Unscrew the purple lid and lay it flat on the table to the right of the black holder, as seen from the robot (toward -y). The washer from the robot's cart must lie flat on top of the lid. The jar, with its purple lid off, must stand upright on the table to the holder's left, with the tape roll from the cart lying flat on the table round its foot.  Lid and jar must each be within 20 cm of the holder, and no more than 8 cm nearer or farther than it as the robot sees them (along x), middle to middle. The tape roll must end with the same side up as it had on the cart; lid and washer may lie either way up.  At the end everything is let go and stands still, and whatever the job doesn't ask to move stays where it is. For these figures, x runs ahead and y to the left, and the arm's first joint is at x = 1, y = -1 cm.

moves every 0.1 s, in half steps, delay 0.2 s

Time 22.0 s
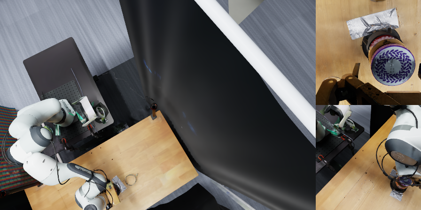C578 R415853169501600501545500410088e344735250

R507508489
R507508489498500502460
R505508489498500502460
R503506492500500502460
R501504494500502502460
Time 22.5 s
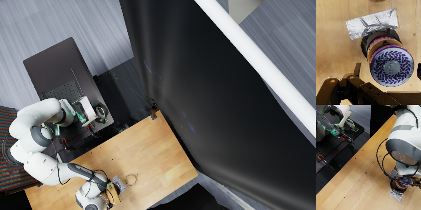C578 R416854169501600500546500411075e345736250

R500504500500502502460
R500504500500502502460
R498504500500502502460
R498504500
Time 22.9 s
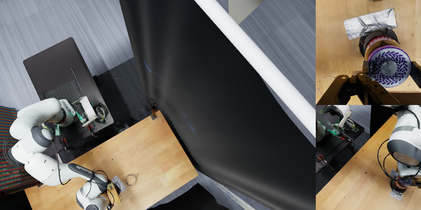C578 R416854168500600500546500411066e345736249

R498504500
R498504500
R498504500
R498504500
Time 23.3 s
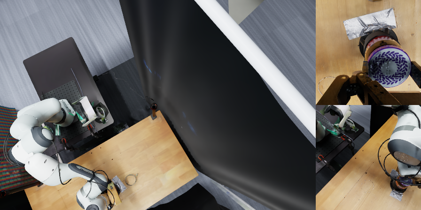C578 R416854168499600500545500411066e345736249

R498504500
R498504500502486500490
R498504500502470500490
R498504500502440500490
R498504500502416500490
R498504500502402498490
R498504500502396498490
R498504500504392498490
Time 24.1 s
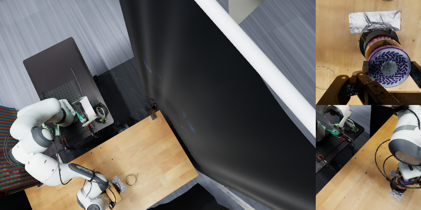C578 R417854168498600499571501429066e345737249

R498504500504392498490
R498504500504390498490
R498502500504390498490
R498502500504390498490
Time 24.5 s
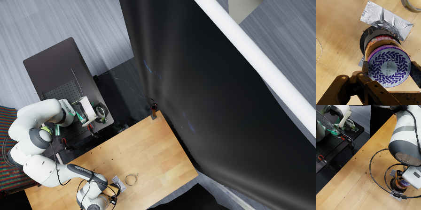C578 R416853168498600499596502473066e343737247

R498502500504390498490
R498502500502406498490
R498502500502420498490
R498502500502446498490
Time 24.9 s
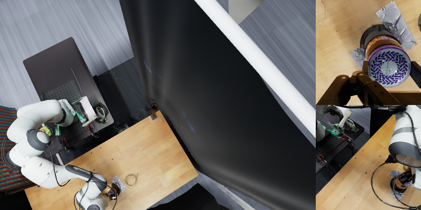C578 R416853168498600500597502523066e341738246

R498502500502466498490
R498498500502480498490
R498492500502486498490
R498484500502490498490
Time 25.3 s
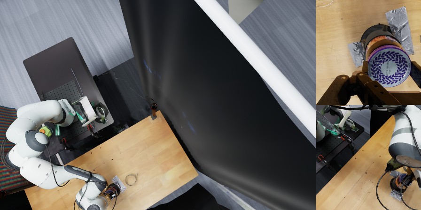C578 R416853168498600500591502541066e340738245

R498474500502490498490
R498464500502492496490
R498454500502492496490
R498452502502492496490
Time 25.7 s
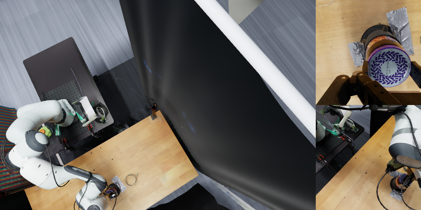C578 R416853167498600500591502541066e340739245

R501450506502492498490
R499456508500492498490
R499460508500492498490
R497464510500492498490
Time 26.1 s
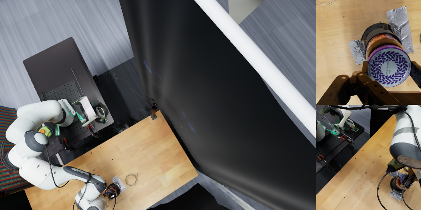C578 R416851167499600500591501541066e339738245

R495466513502492498490
R495466513502492498490
R495466513502492498490
R495470513502492498490
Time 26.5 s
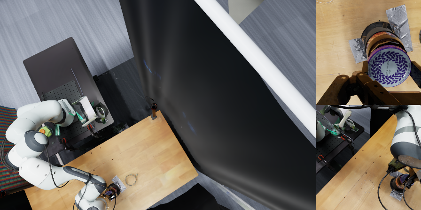C578 R417850166499600500591501542066e339738245

R495478515
R497490514
R497500512
R497506508
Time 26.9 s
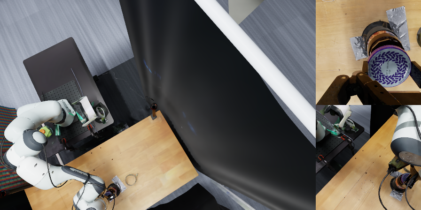C578 R416846167500600500589500545066e338736246

R498506504
hold
R504500496
R506498495
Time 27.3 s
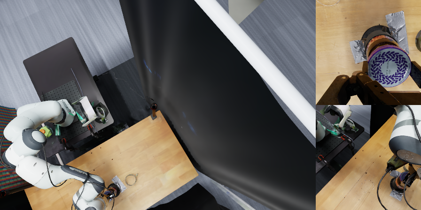C578 R416847168499600501589500545066e338736247

R506498495
R506498495
R504500496
R504500498
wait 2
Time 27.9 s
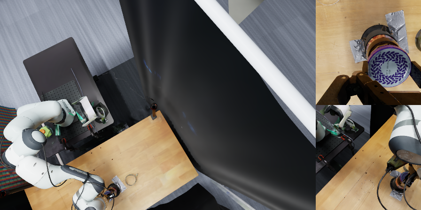C578 R416846168500600501589500545066e337735247

hold
R479502492500502500490
R458502486500504500490
R430502479500506500490
R409500475500508500490
R403500475498508502490
R401498477498506502490
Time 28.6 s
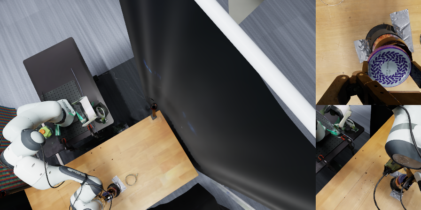C578 R410847165501600501590499543066e335735247

R402498479498506502490
R402500481498506502490
R426500487
R433516488498504502490
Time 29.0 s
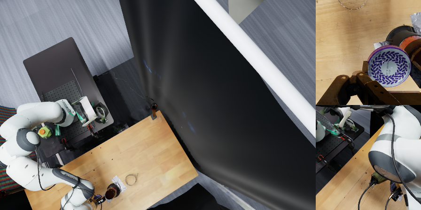C578 R395847160501600501592499539066e330732247

R435532490
R437542490500504502490
R449564491
R465580493
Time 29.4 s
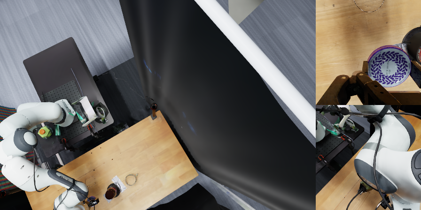C578 R386850158500600500593500536066e327732247

R483582496
R496594496
R499602494
R501594490
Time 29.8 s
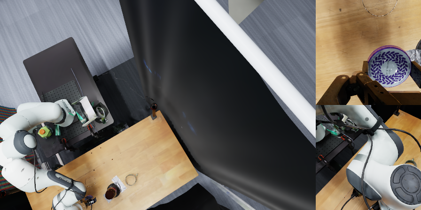C578 R381860158501600501594498534066e326734245

R501592490
R501584488496498504490
R501574486496498504490
R500564484496498504490
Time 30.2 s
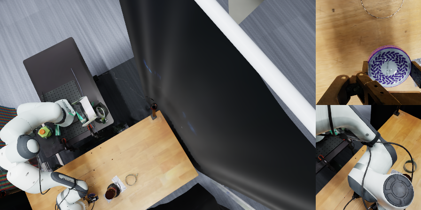C578 R381872159502600502594497535066e327739240

R502554484497500506490
R502546482497500506490
R504540482497500506490
R504536483497500506490
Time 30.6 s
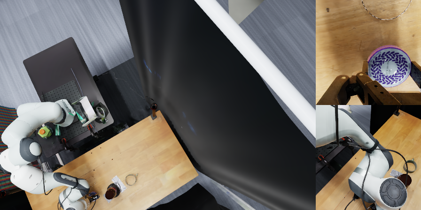C578 R380879159502600502593497536066e328743238

R502530484497500506490
R502530484495500507490
R502530484495500507490
R501532486497502506490
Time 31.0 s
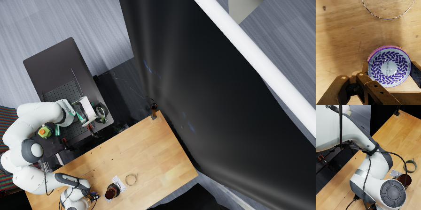C578 R381882159502600502593497536066e328745237

R501530486497502506490
R503524486497502506490
R502520484497502506490
R503518486497502506490
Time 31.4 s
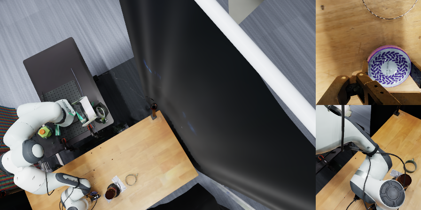C578 R381884159502600502593497536066e329746236

R501516486497502506490
R501516486497500506490
R501516490
R501512492
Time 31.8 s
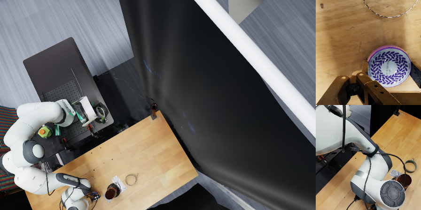C578 R381884158501600501593499536066e329746236

R502506496
R500504496
R500504496
R500504496
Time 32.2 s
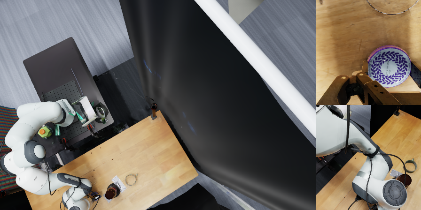C578 R381885158500600500593500536066e330747235

R500504496
R500504496
R500504496
R500504496
R500504496
R500504496
R500504496
R500504496500502500516
R500504496500502500516
R500504496500502500516
R500504498500500500511
hold
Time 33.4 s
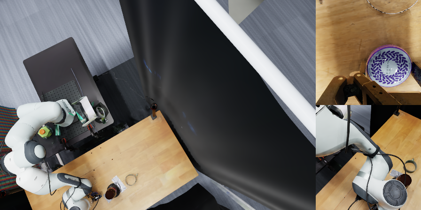C578 R381886157500600500593500536080e330748235

R500496504
R498494504
R498494504
R498494504
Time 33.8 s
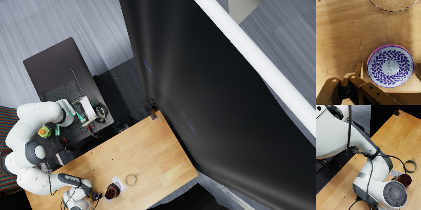C578 R381886157500600500593500536082e330748235

R498494504
R498494504
R498494504
R496472504
R495452507
R473430533
R448414561
R432420583
R423428594506502499500
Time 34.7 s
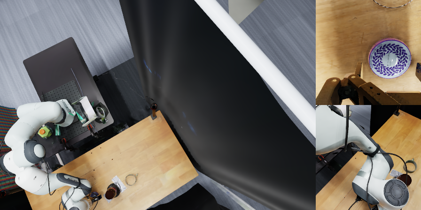C578 R380880157499600498593502536082e329743238

R423440596508502497500
R447458575506502495500
R451470573506504495494
R449476575506506495494
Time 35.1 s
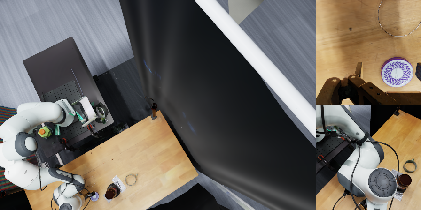C578 R369871167497600500594503534082e325733246

R444478582507506493494
R456482565505504493500
R452482565505506493493
R450484567506508495493
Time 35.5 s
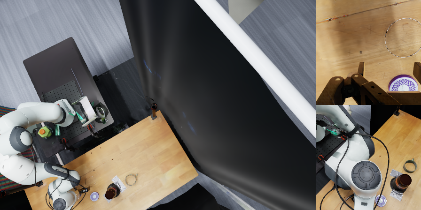C578 R361869176497600503595502530076e322726252

R443486576508510495495
R457488558506508495500
R456488561506508495493
R452488563506510495493
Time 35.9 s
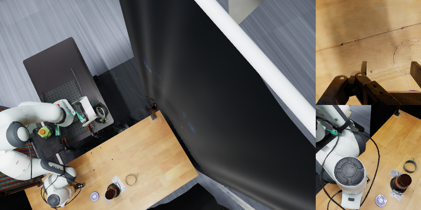C578 R353868184497600507597501525069e320722258

R445490572506510495493
R457490556504508496500
R455490557504508496493
R452488561506510495493
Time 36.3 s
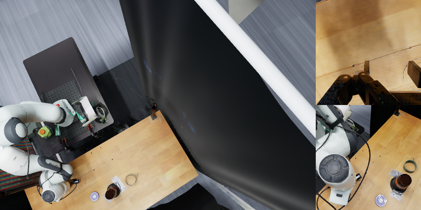C578 R345868193497599510598501519062e319719263

R444490568506512495495
R457490550504508496500
R451488553504508496493
R449488555504508496493
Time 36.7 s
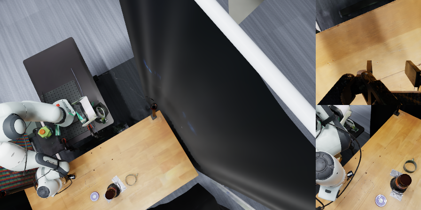C578 R337868201498599514599501513055e318716268

R440490564504512496495
R453490549502508498500
R449490551502508498494
R447488555504510498494
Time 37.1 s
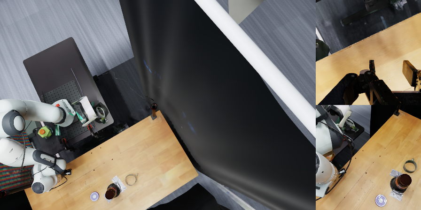C578 R329869210498598518600500508048e318714273

R438490564504512496495
R452490547504508496500
R449490551504508498493
R447490553504508498493
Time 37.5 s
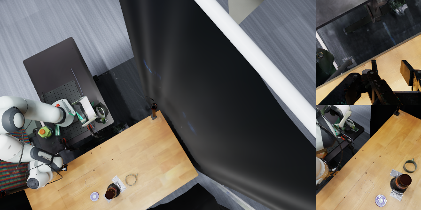C578 R321869218499598521600500502042e317712277

R440492564504510498493
R453492549504508496500
R451494551502506496495
R449496551502506496495
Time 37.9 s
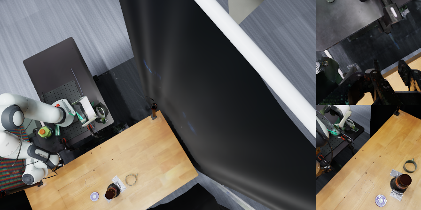C578 R313869226500597524600501497035e317711281

R440500560502506498500
R452498545
R448502545
R442506548498500498500
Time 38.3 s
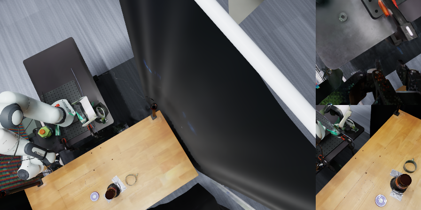C578 R306870235501596526600501492030e316710284

R435510555
R444506544
R448508539
R455506533496498500500
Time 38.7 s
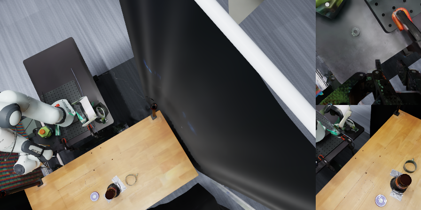C578 R299872243502596527600500491030e314710285

R457506530
R458506526
R462506522
R469504513
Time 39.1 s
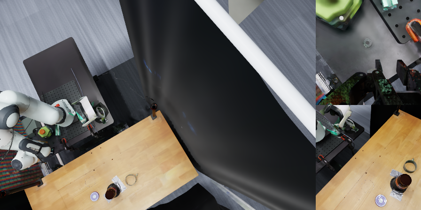C578 R294874248502596527599501490030e313710285

R475502510
R477504508
R477504508
R475504508
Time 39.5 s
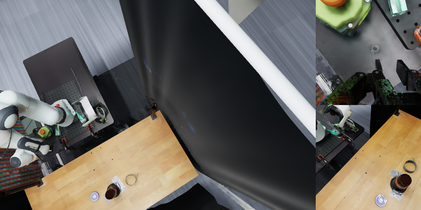C578 R292874251502596527599501490030e312710286

R475506510
R477504506
R482504502
R486504499
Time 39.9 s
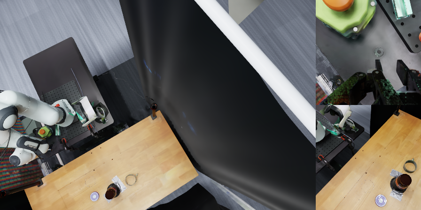C578 R290875253502596526599501490030e311710286

R488502497
R488502497
R487502495
R490502497
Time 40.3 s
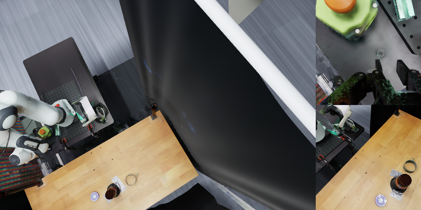C578 R289875253502596526600501490030e311710286

R492502497
R496502496
hold
hold
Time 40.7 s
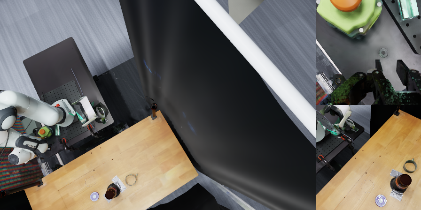C578 R288875253502597525600500491030e310710286

hold
hold
hold
hold
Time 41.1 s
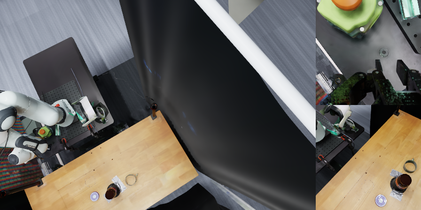C578 R288875252502597525600500491030e310710285

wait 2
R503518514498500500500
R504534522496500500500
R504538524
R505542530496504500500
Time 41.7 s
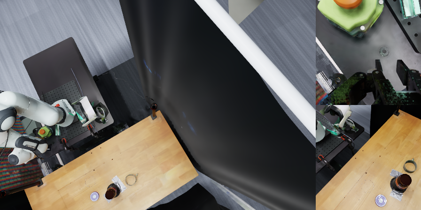C578 R287876252501597524600500493030e308711284

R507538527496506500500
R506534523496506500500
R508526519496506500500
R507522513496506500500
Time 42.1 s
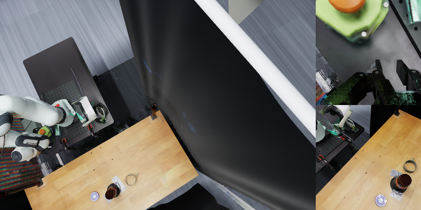C578 R287882256501597523600500494030e304713279

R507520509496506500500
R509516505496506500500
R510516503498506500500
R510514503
